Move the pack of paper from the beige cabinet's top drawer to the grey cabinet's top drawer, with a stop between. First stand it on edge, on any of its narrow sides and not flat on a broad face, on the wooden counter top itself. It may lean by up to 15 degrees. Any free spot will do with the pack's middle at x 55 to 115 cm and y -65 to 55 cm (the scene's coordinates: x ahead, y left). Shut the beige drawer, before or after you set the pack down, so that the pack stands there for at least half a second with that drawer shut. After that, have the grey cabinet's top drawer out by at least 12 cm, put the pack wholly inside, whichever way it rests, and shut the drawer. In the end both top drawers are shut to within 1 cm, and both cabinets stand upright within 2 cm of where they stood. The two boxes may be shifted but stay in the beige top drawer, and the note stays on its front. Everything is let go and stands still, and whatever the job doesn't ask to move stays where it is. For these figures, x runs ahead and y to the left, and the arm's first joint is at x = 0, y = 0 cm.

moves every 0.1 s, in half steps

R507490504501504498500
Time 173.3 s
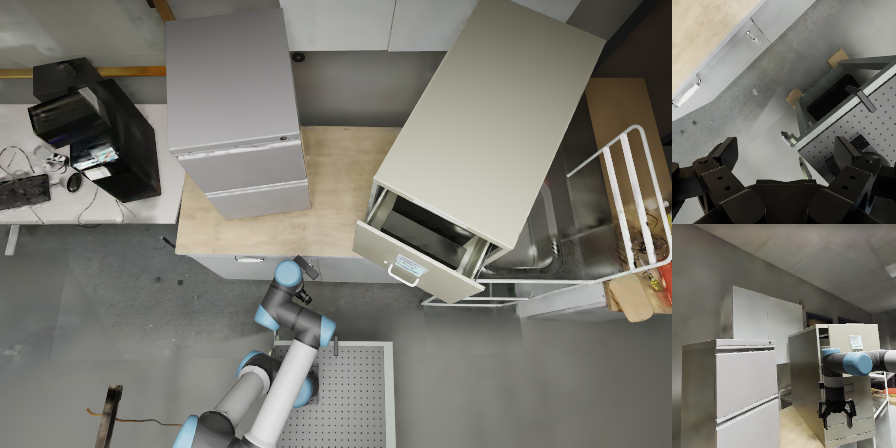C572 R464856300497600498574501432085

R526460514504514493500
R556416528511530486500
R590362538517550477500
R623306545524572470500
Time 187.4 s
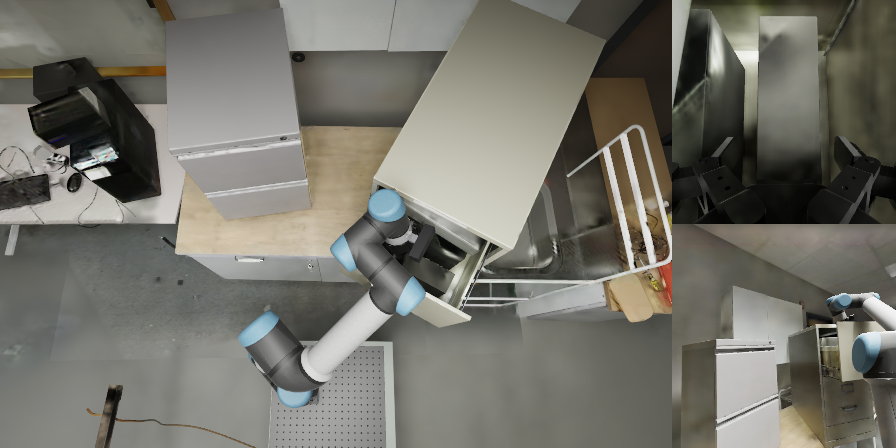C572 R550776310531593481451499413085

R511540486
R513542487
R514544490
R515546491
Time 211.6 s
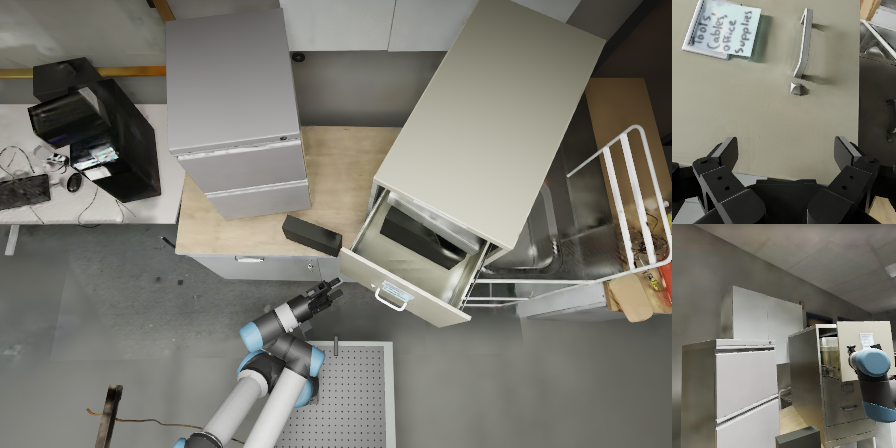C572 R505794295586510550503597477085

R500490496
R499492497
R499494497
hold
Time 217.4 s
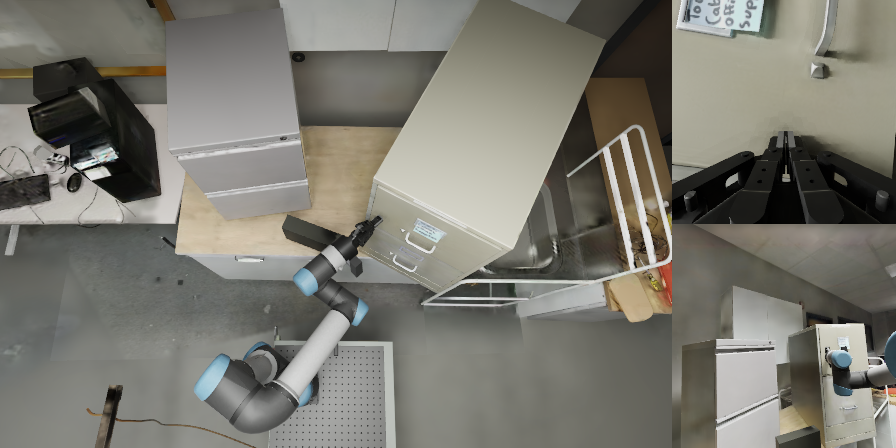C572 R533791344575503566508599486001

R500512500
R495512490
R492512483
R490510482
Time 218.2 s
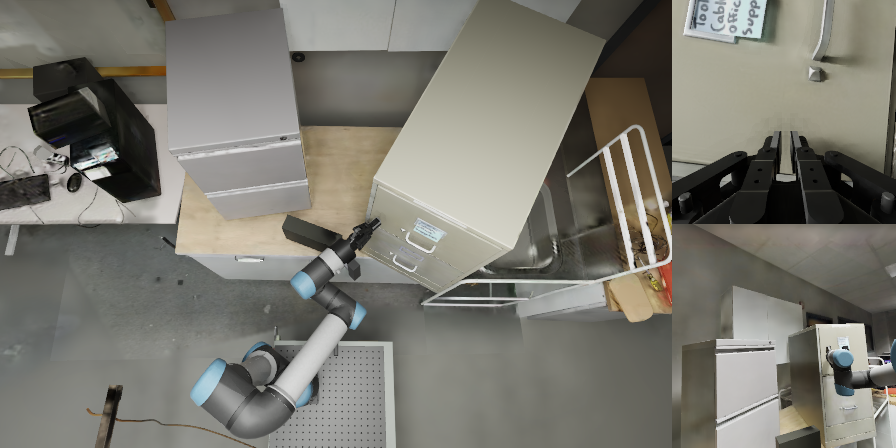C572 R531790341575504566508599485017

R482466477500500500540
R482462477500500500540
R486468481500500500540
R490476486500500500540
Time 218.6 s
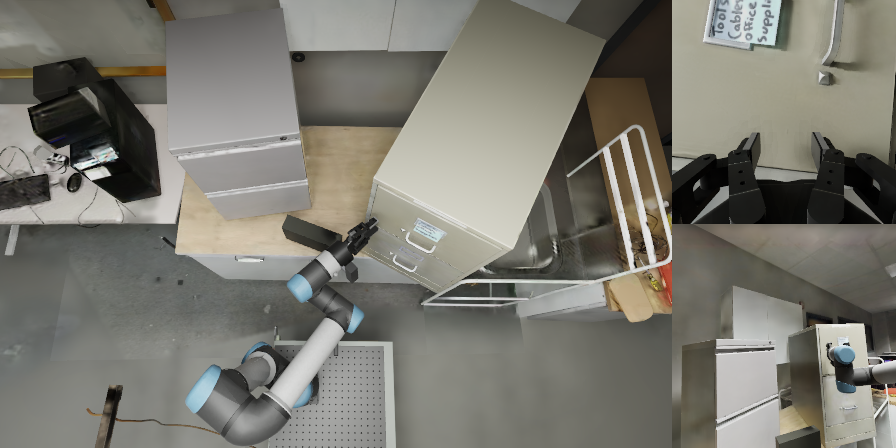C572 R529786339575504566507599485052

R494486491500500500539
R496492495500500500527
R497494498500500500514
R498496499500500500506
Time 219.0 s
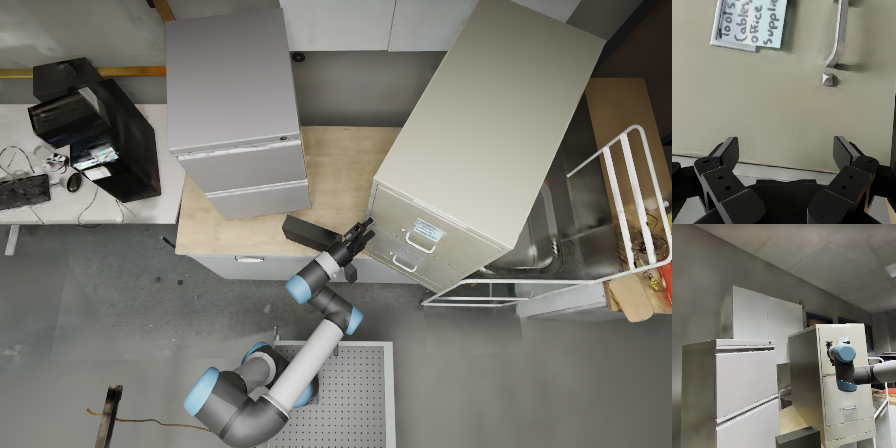C572 R529785338575504566507599485084

hold
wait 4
R488496519500494500500
R453480563503476502500
R398460627508450505500
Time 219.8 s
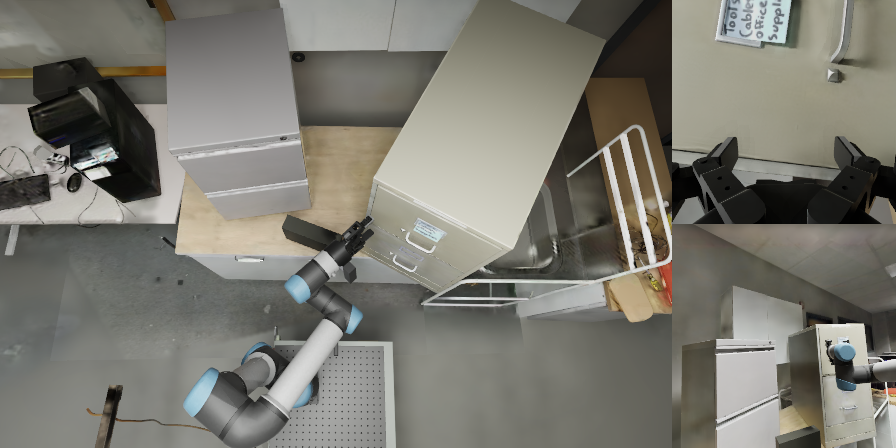C572 R526783340573504568508599486085

R328438690511422509500
R347448668509432508500
R289436693510414511500
R335454642506436509500
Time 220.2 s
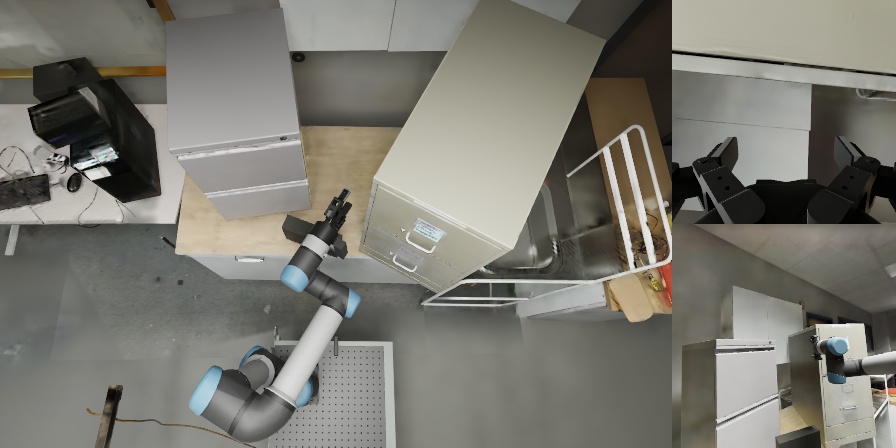C572 R507775360550502587508599493085

R278444658506418513500
R325460617504438509500
R272450626504422512500
R242448616503416514500
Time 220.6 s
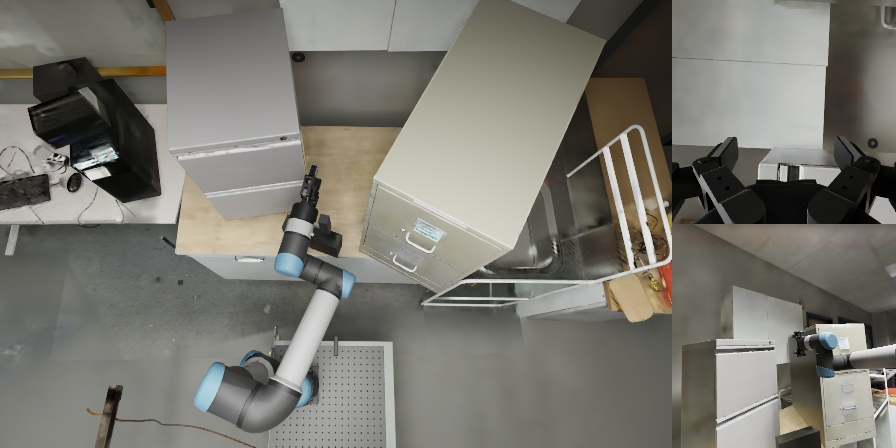C572 R483768376522501598505600498085

R287460590503430511500
R288462574501432510500
R330474551499446509500
R381486536498462506500
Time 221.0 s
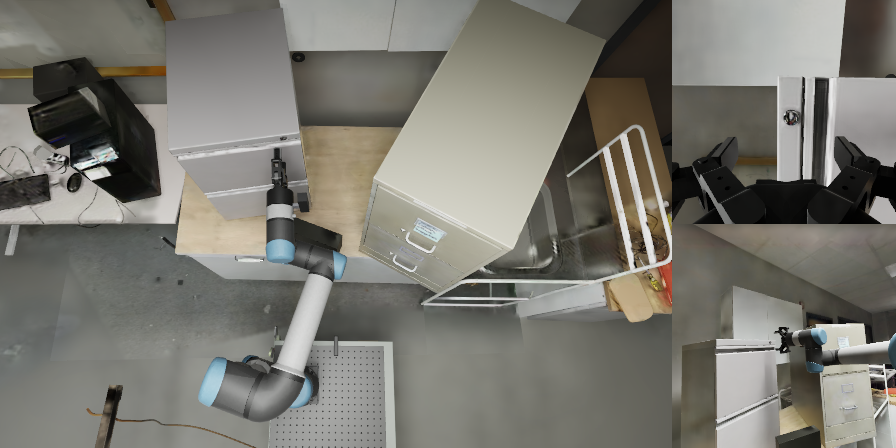C572 R457762385493500600501600501085

R426496524498476503500
R460502518498488503500
R483508513497494501500
R494510510
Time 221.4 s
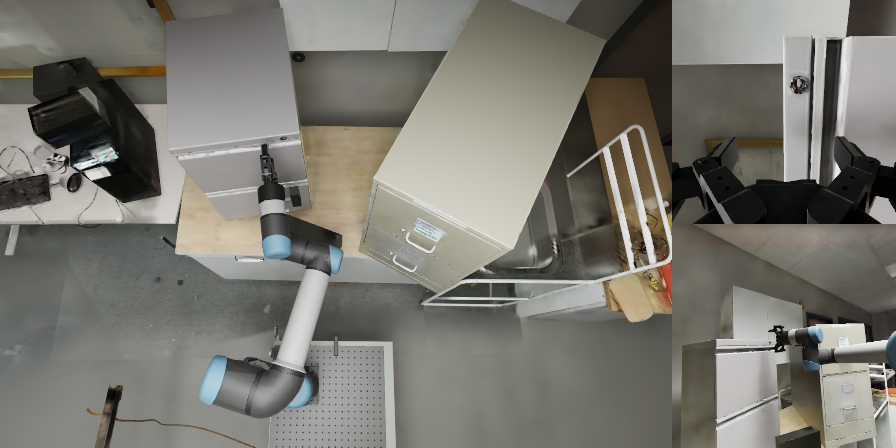C572 R450761386486499599500600501085

R497510508
R500510507
R501508506
R502506504
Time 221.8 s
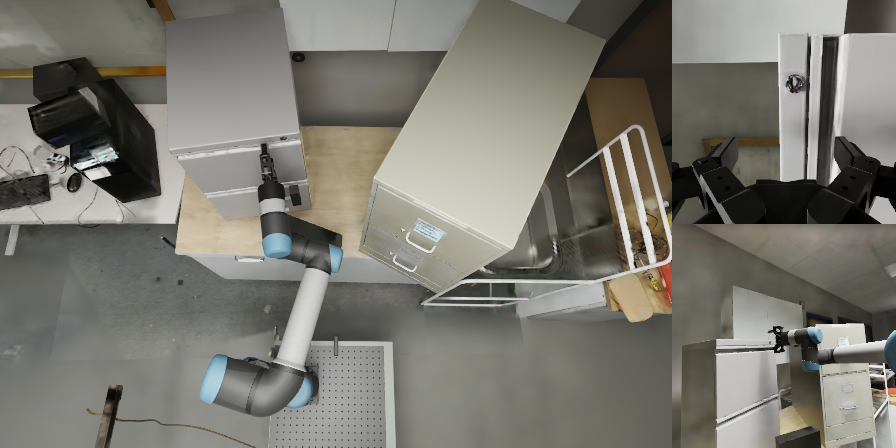C572 R450762387485501599500600499085

R502502501
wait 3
R498496511
R496496521
R495496535
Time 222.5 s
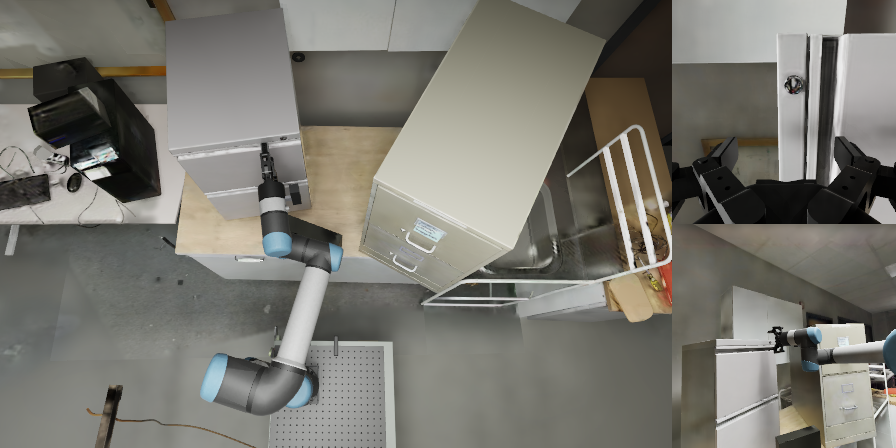C572 R450762389485501599500600499085

R492496542
R494496536
R494498539
R493498541
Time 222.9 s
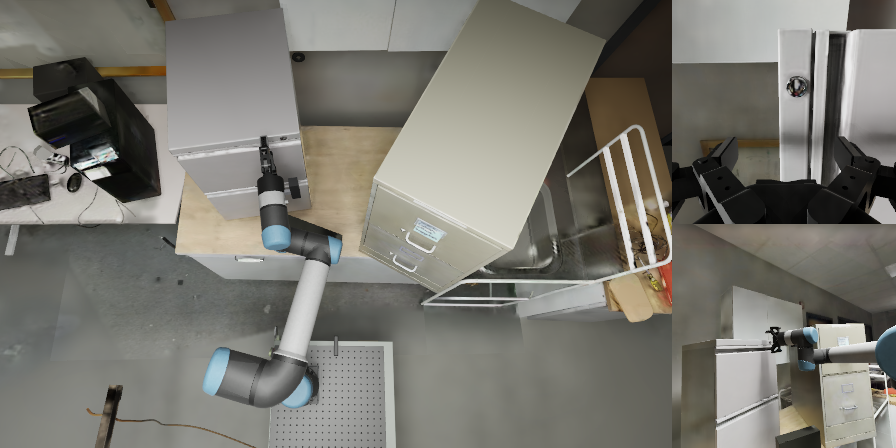C572 R450761393485501599500600499085

R494500532
R494500532
R494500532
R495500530
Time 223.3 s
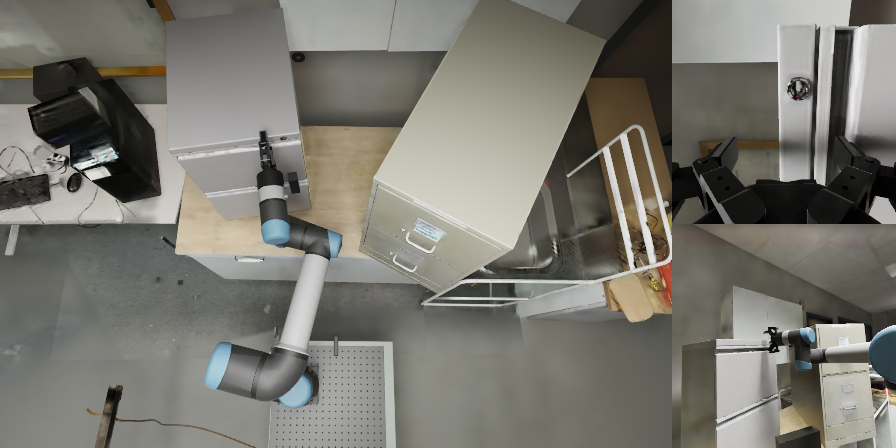C572 R449761397485501599500600499085

R495500527
R498496515513500501500
R498494503527500505500
R500490493539500506500
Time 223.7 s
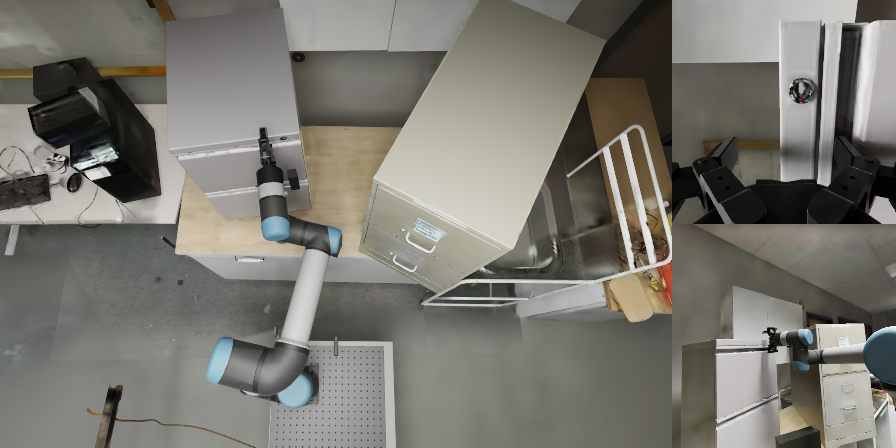C572 R449761399486496599499600504085

R501490487547500508500
R502492482551500509500
R501492479554500508500
R501492477542500505500
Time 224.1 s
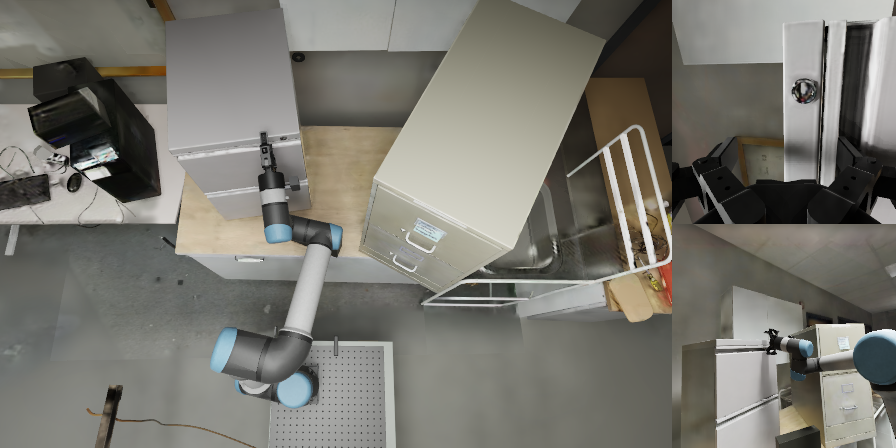C572 R449760398486476596496597524085

R501494472530500505500
R502494466518500502500
R503494457511500502500
R504494453
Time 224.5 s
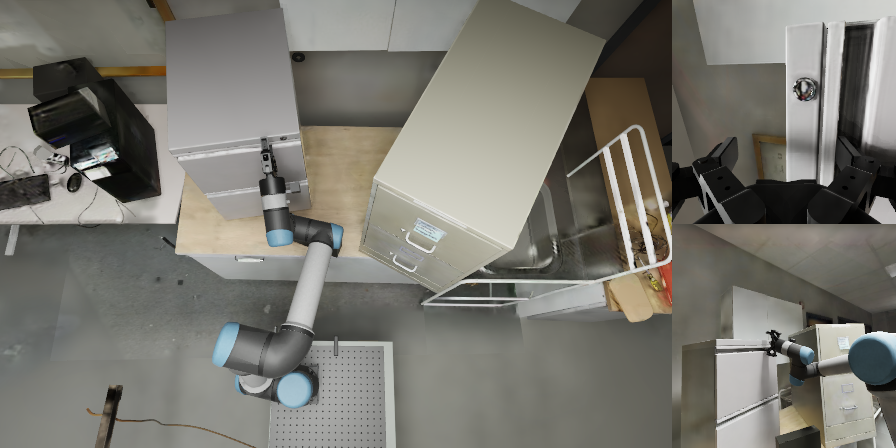C572 R449760395486467594495595532085

R505492447
R506490442
R507488440
R507488440
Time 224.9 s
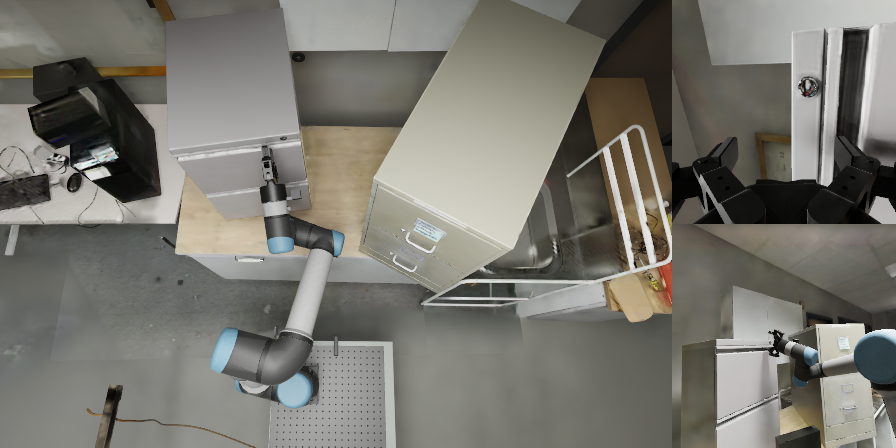C572 R450760390486467593495594533085

R506490449
R504490448
R504492448
R505492447
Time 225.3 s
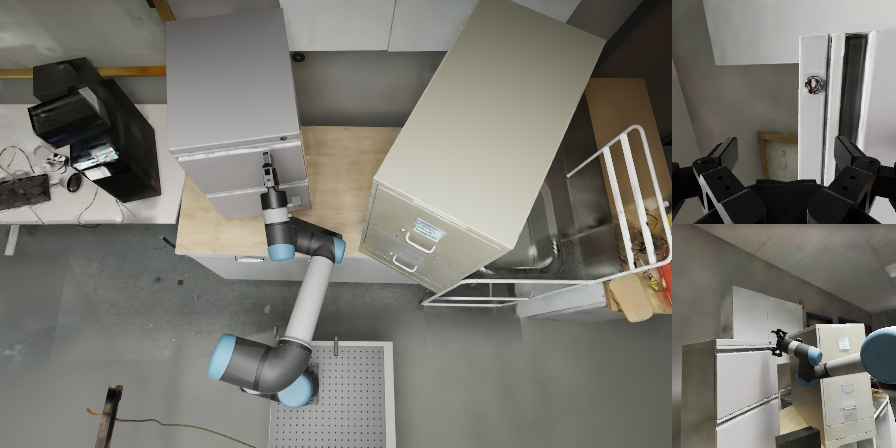C572 R451760384486466593495594533085

R505492444
R506492442
R506492442
R506492442
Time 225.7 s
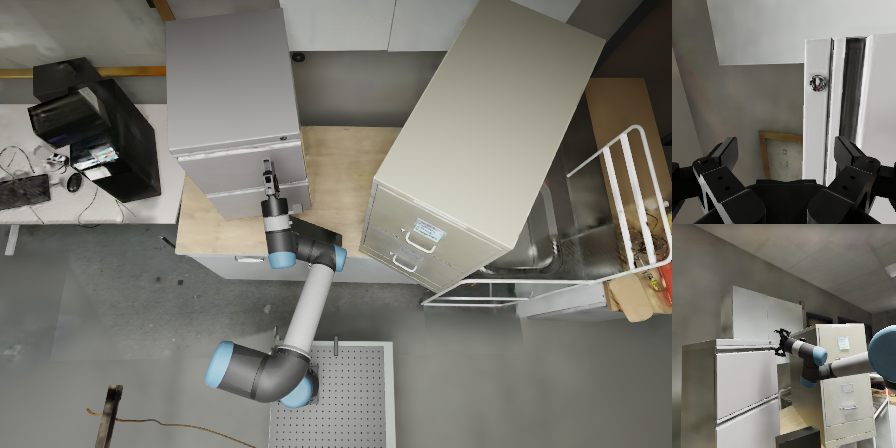C572 R452760379486466593495594533085

R505492451
R505494451
R504494448
R505494447
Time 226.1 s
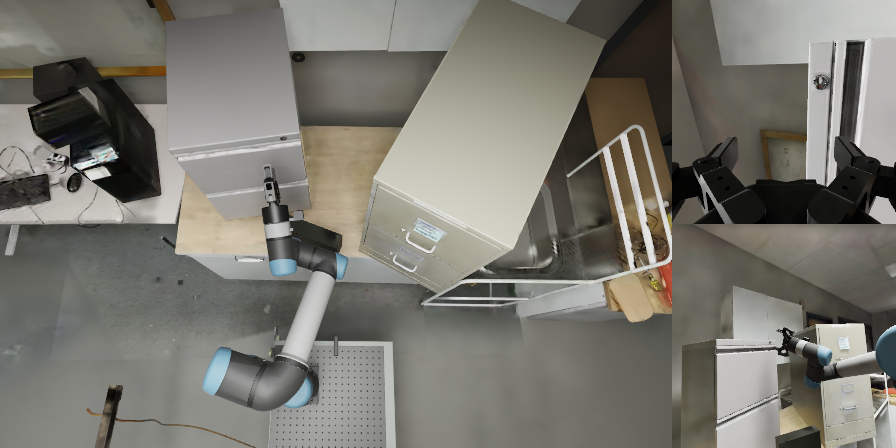C572 R453760374487466593495594533085

R505494444
R506494442
R506494442
R506494442
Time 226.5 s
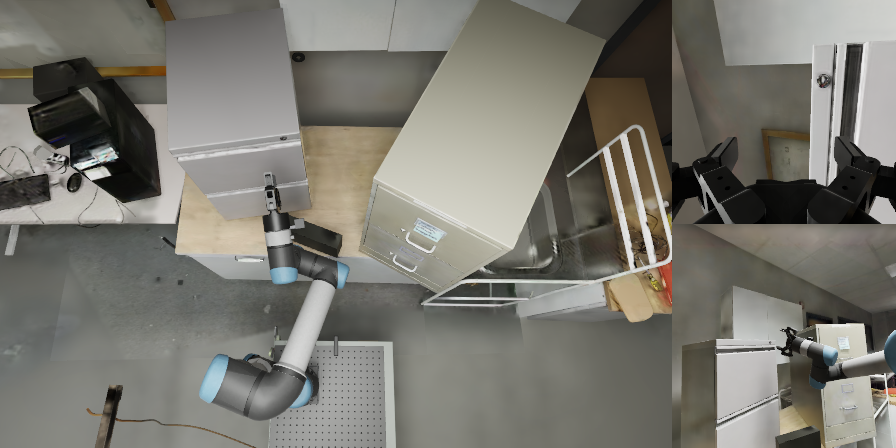C572 R453760368487466593495594533085

R503494450
R503494450
R503494450
R504494448
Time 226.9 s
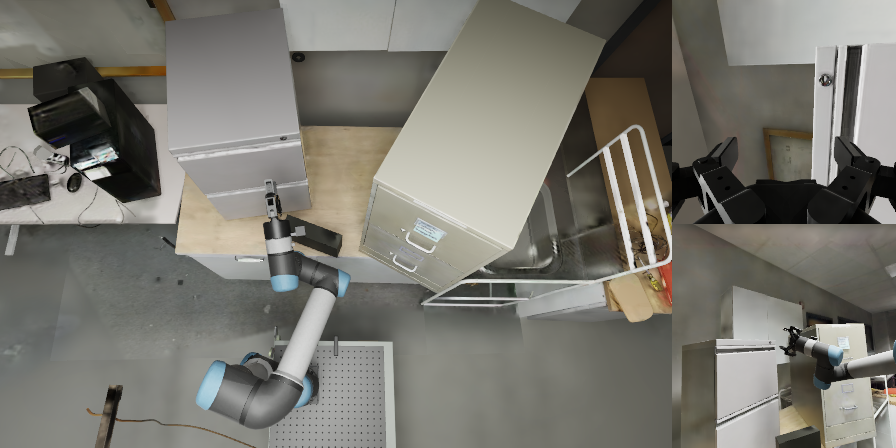C572 R454760363487466593495594533085

R504494446
R505496444
R505496444
R506496442
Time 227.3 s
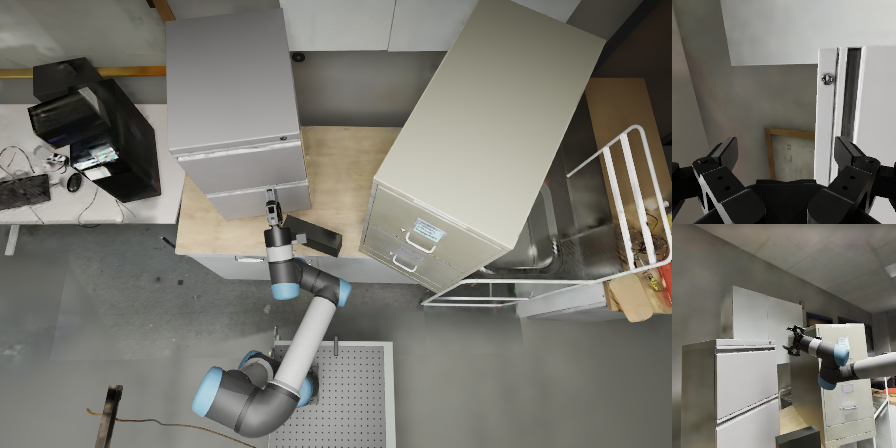C572 R455760357487466593495594533085

R503496450
R503496450
R503496450
R504496448
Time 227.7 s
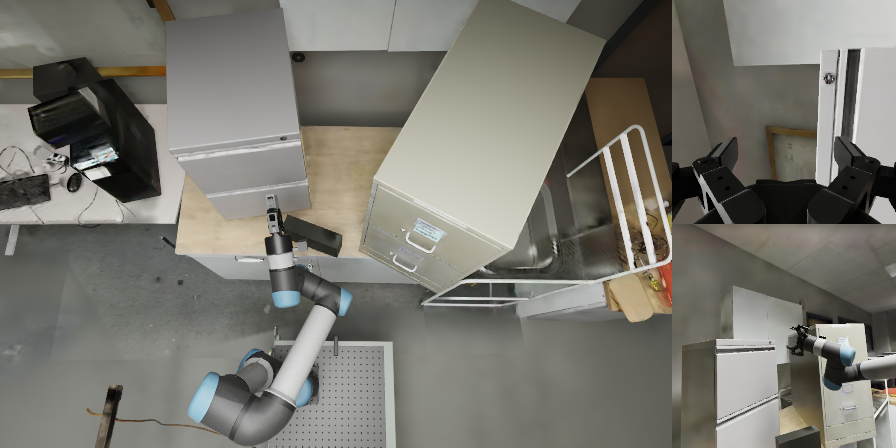C572 R456760352487466593495594533085

R504496446
R504496446
R505496444
R505496444
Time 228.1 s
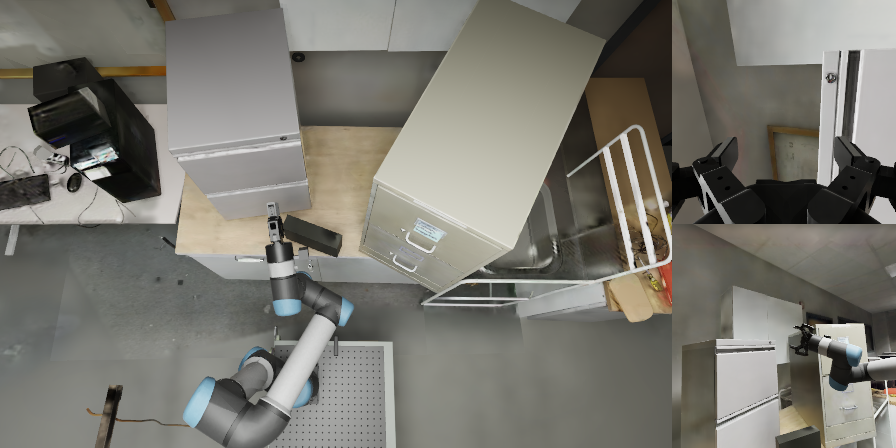C572 R457759346487466593495594534085

R502498452
R502498456
R501498461
R500502474489500498500
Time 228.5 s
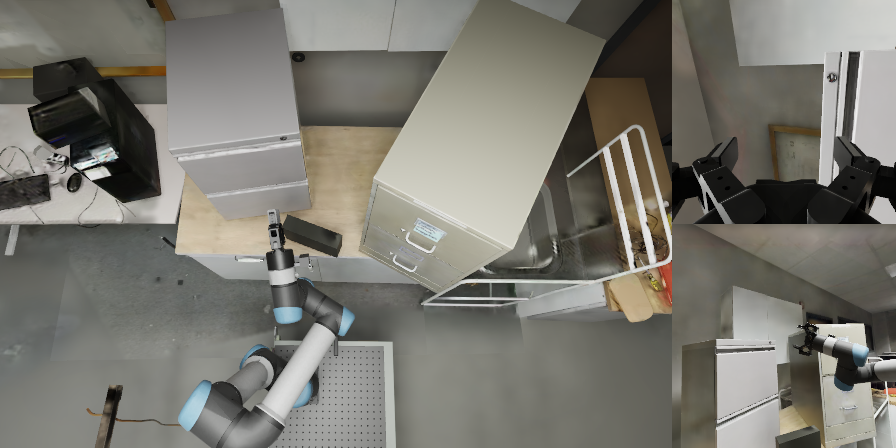C572 R457759341486466593495594534085

R497504486477500495500
R496508500467500496500
R494510506459500493500
R494508510457500494500
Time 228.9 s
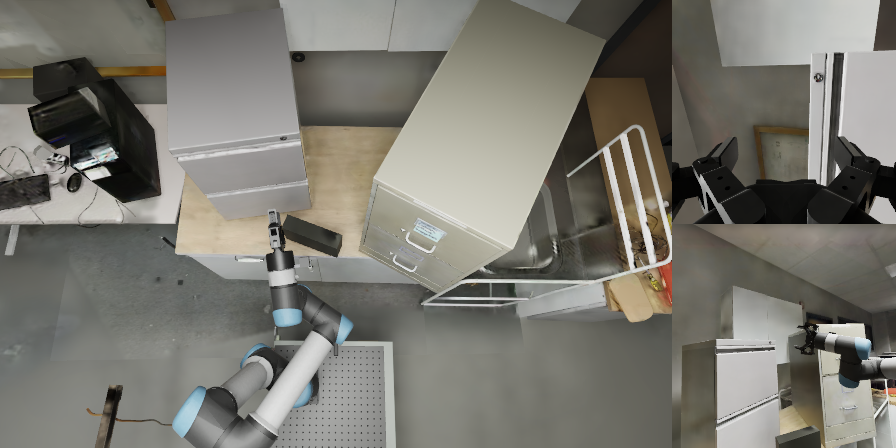C572 R457761341486478597496598522085

R494508510455500493500
R494504498464500494500
R496502488474500496500
R495498478483500497500
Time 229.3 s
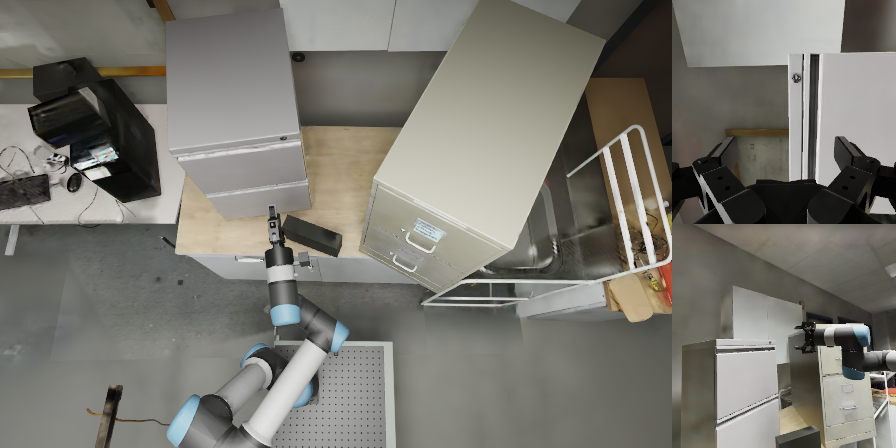C572 R457762343486494599498600505085

R498496473490500496500
R498496473492500497500
R498494473
R499496476
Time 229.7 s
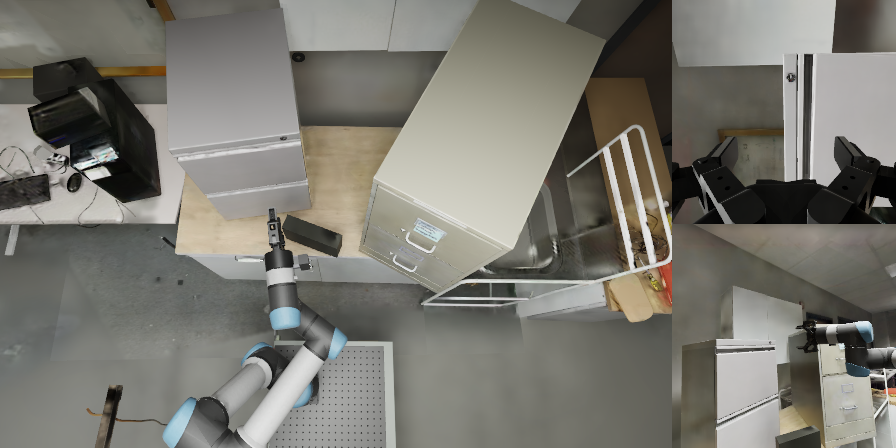C572 R457762340486499599499600501085

R499496476
R499496478497500498500
R498498480
R499500483
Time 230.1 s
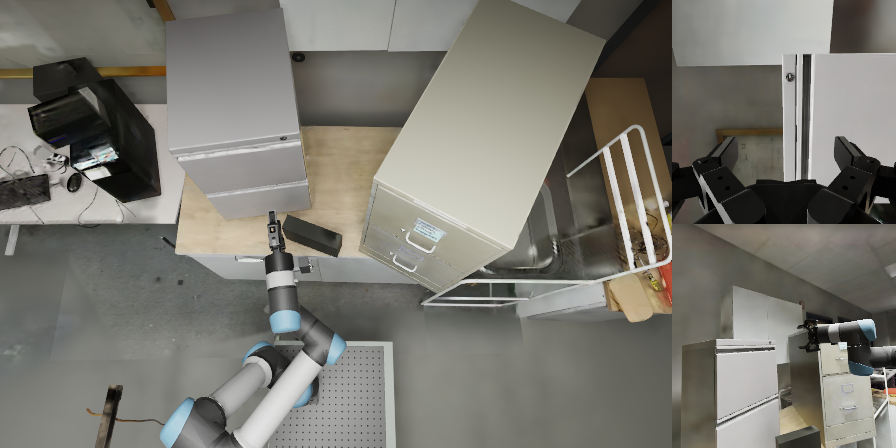C572 R458762338486500599500600500085

R498500485
R500500486
R500500486
R501500487
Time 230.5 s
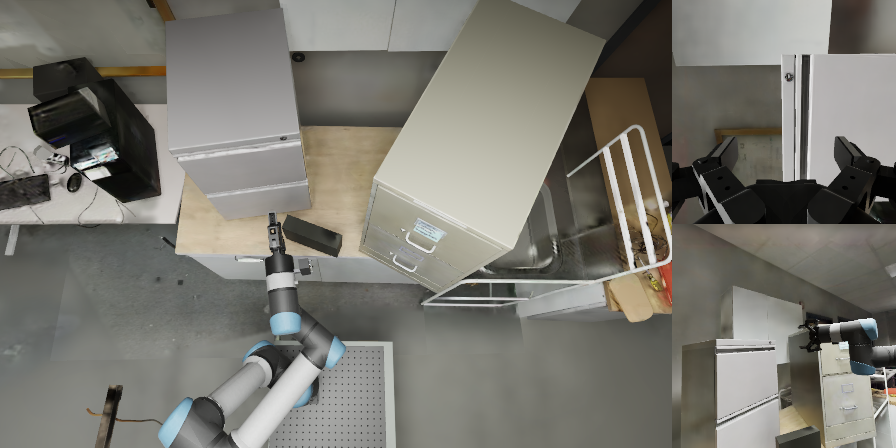C572 R458762337486501599500600499085

R501500487
R500502488
R500502488
R500502488
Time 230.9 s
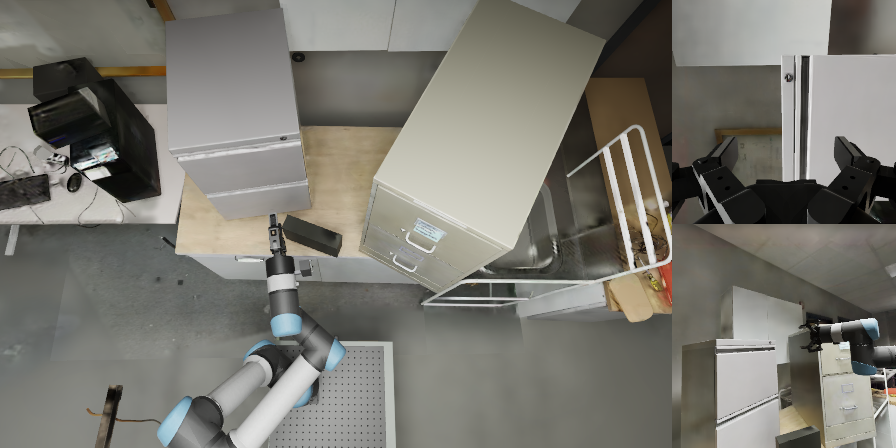C572 R458762336486501599500600499085

R499502487
R499502487
R499502487
R500502488
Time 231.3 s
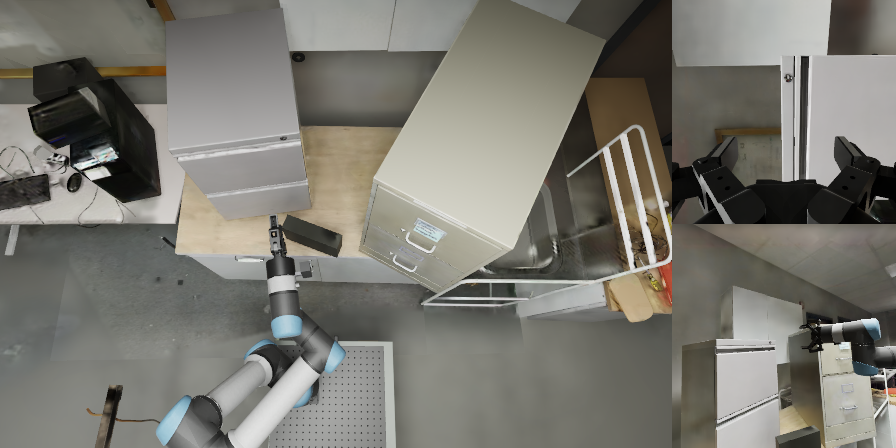C572 R459762335486501599500600499085

R499500490
R498500492
R498500492
R497500493
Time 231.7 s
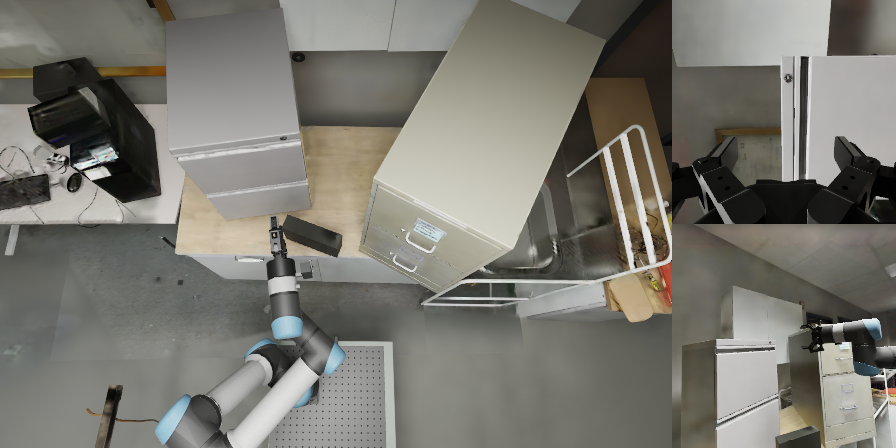C572 R459762335486501599500600499085

R497500493
R498500496
hold
hold
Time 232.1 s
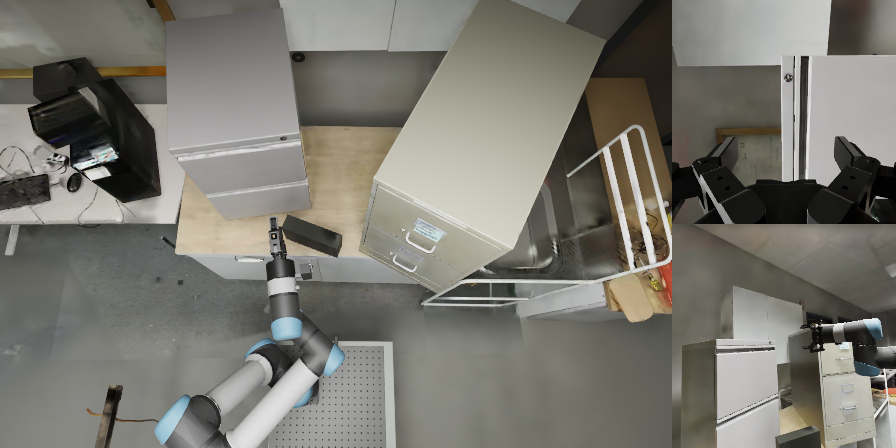C572 R459762334486500599500600500085

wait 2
R503496511
R510484544
R517472593
R516466654
R505472714
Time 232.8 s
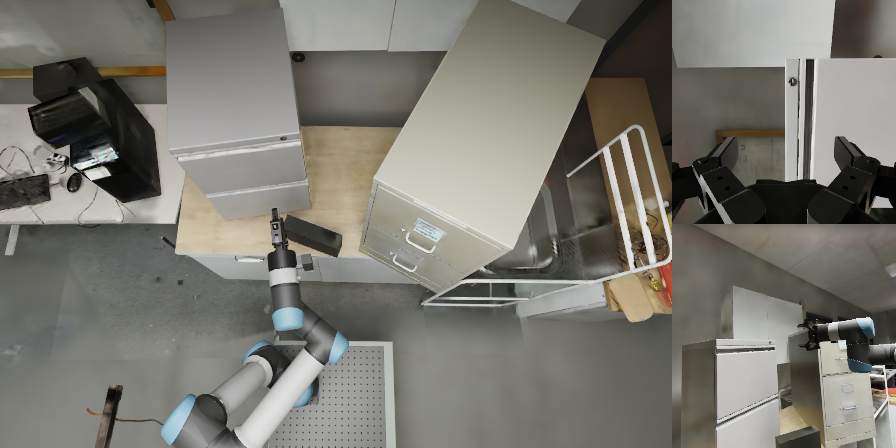C572 R460759343486500599500600500085

R481488755
R475498711
R450516714
R436530696
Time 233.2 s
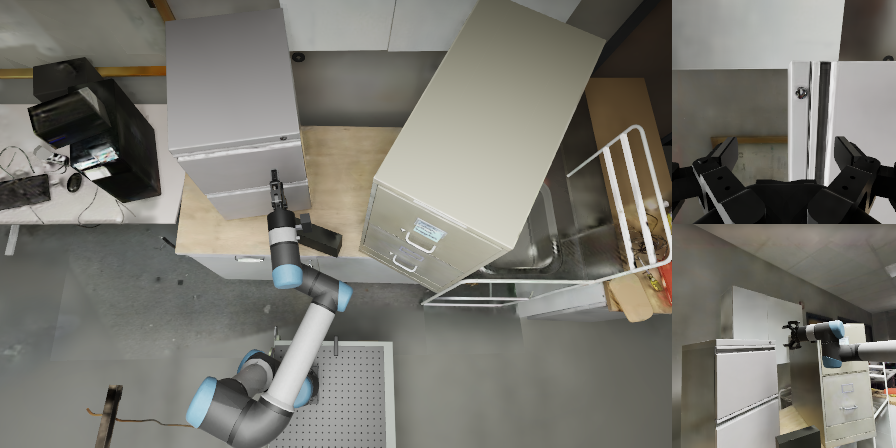C572 R458758369486500599500600500085

R436532665
R450528620
R465520577
R479514544
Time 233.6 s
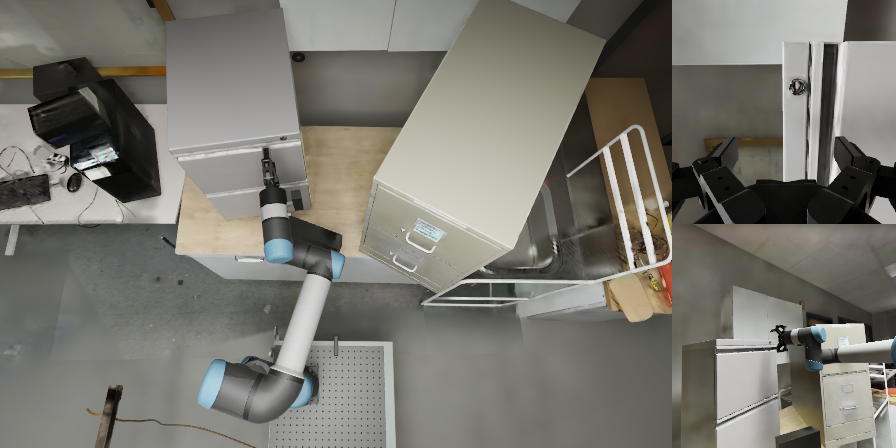C572 R452761384486500599500600500085

R490508524
R495506516
R498504511
R499504509
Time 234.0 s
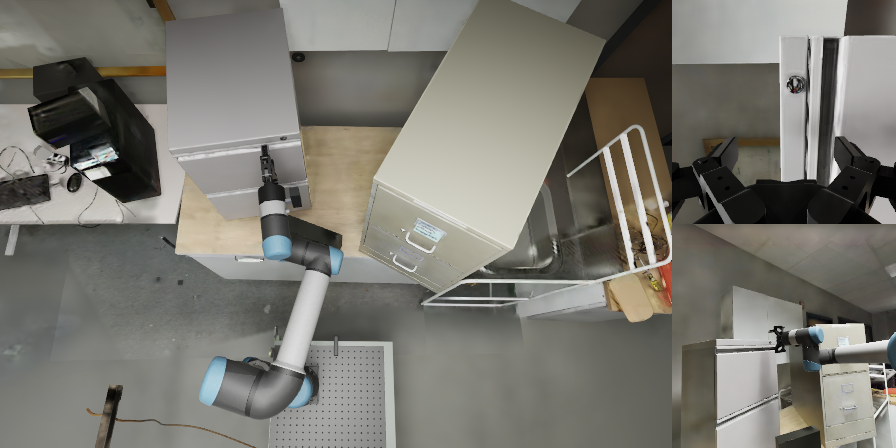C572 R451762386486500599500600500085

R500502504
hold
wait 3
R498500511
R498500522
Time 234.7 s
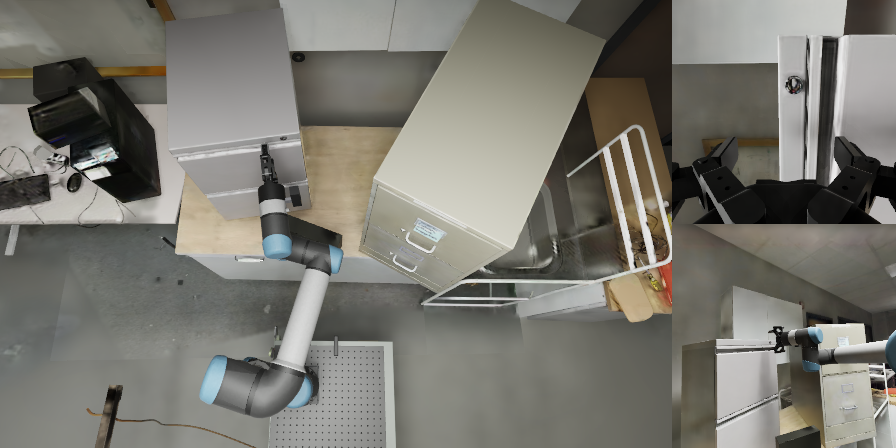C572 R450762387486500599500600500085

R495498535
R493498541
R493500545
R492500547
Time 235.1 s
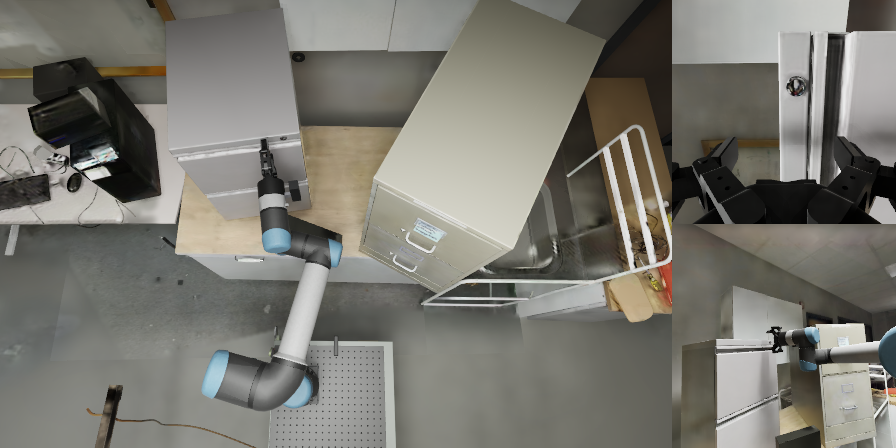C572 R450762391486500599500600500085

R492500550
R494500539
R494502536
R496502533
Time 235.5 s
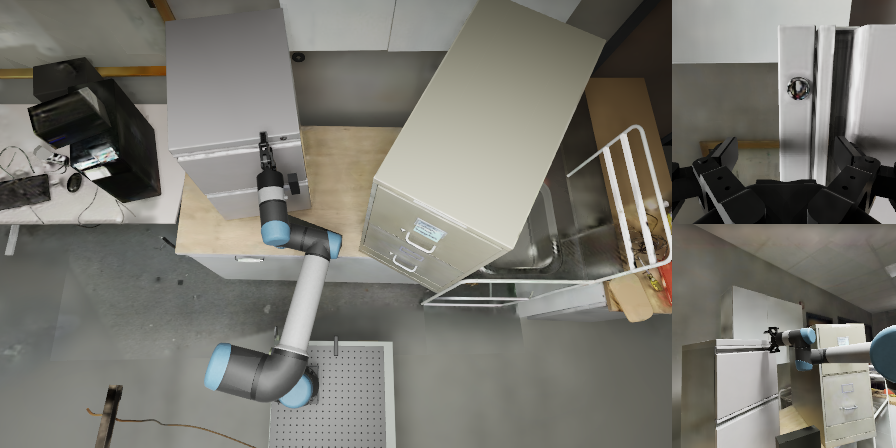C572 R449761396486500599500600500085

R495502530
R496502528
R498498515515500502500
R499496502530500505500
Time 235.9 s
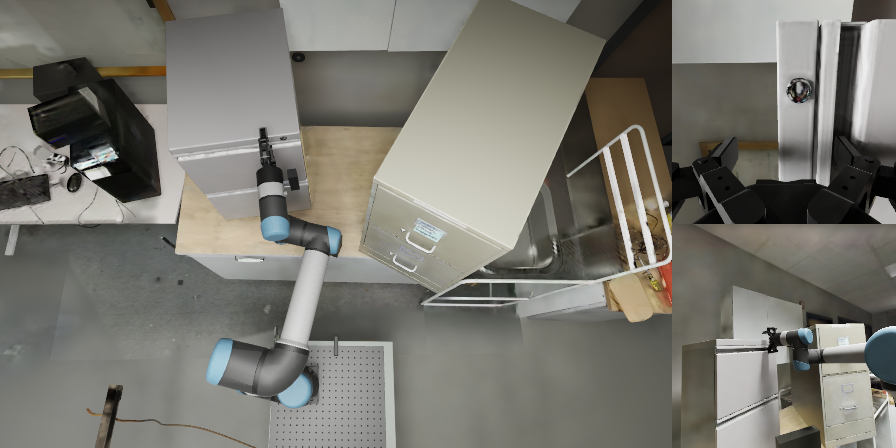C572 R449761399486499599500600501085

R501492491543500506500
R501492484552500507500
R503494481557500507500
R502496478560500510500
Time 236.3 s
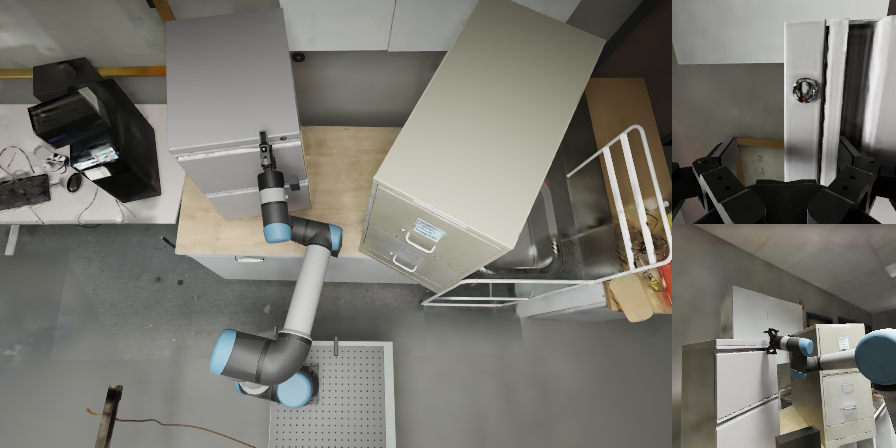C572 R449760398486478597497598521085

R503494476560500510500
R503494473562500511500
R504494472548500507500
R504494472533500504500
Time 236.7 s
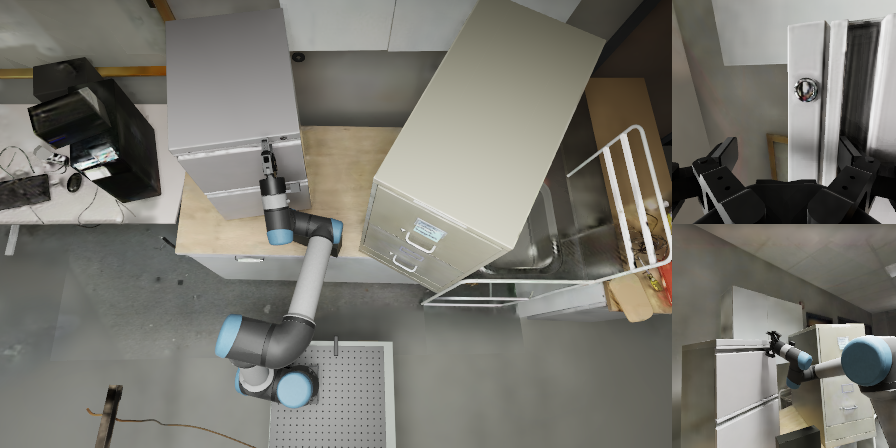C572 R449760396487458590494591542085

R500500500500500500500
R500500500
hold
hold
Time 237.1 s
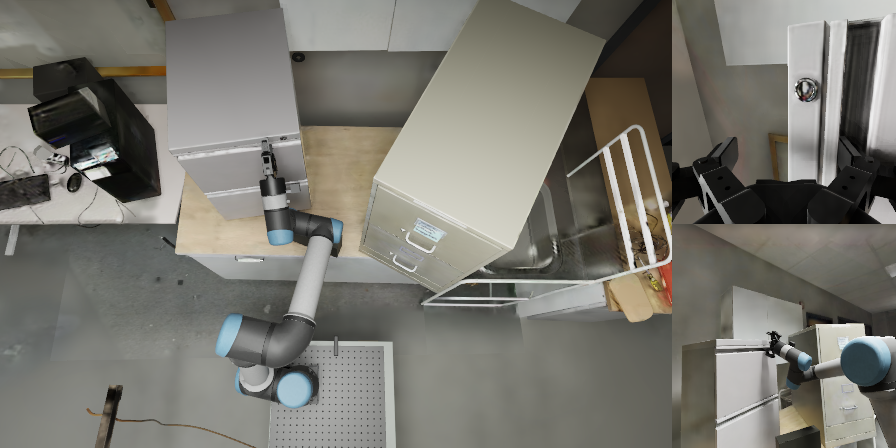C572 R449760396487457589494590542085

hold
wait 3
R499498497503500499500
R500498496
R501496491507500500500
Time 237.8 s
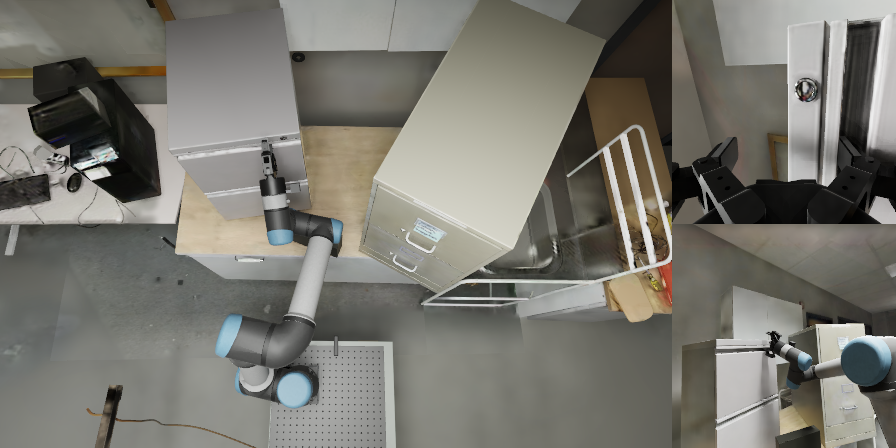C572 R449760396487457590494590542085

R502496489512500500500
R501496487513500501500
R502494485515500502500
R502494482512500500500
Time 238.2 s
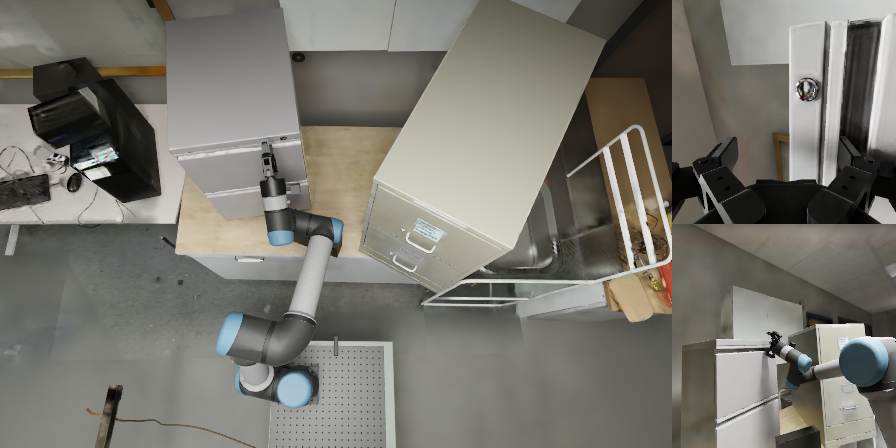C572 R449760395487454588493589546085

R503494481509500501500
R504494479507500500500
R503494476
R503494476
